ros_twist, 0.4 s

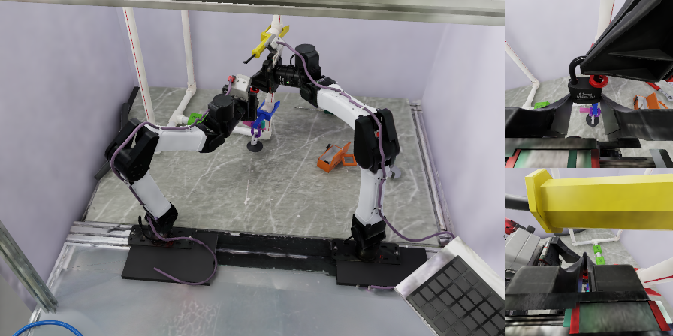R 373 65 339, 29 95 -9, 96 -29 0, 8. L 372 75 264, 95 -30 1, -30 -95 -2, 53. Camera -740 -45 1165, 67 7 -74, 9 -100 -1

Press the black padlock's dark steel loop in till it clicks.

right_twist: {linear: {x: 0.000, y: 0.001, z: 0.002}, angular: {x: -0.01, y: 0.00, z: -0.01}}
right_gripper: {position: 0.000}
left_twist: {linear: {x: 0.001, y: -0.001, z: 0.005}, angular: {x: 0.01, y: -0.01, z: 0.00}}
left_gripper: {position: 0.011}
